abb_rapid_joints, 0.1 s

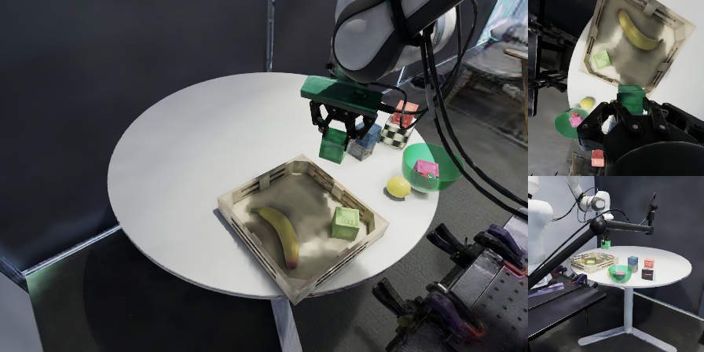R joints 28 14 -24 -129 9 142 67, 541 35 188, 0 0 -100, 92 38 0, 48. Camera 222 490 608, 56 -44 -71, -61 -79 1
MoveAbsJ [28.4,14.4,-24.3,-128.9,9.0,141.7,66.6], vmax, fine, tool0;
g_MoveTo 48.4;

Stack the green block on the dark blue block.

MoveAbsJ [25.8,13.9,-26.2,-126.4,9.1,138.5,66.4], vmax, fine, tool0;
g_MoveTo 8.2;
